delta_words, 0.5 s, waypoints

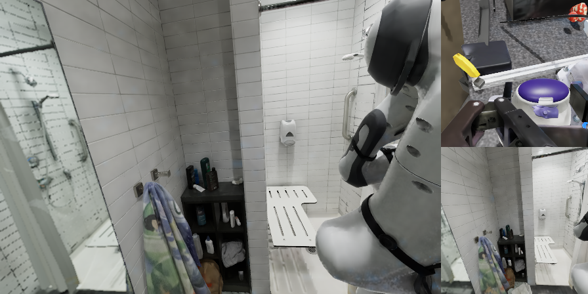R 467 436 276, -5 54 -84, -100 0 6, 62. Camera 757, -3 26 96, 99 11 0

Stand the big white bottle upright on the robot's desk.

R left 1 down 8 tipaway 0 close 40
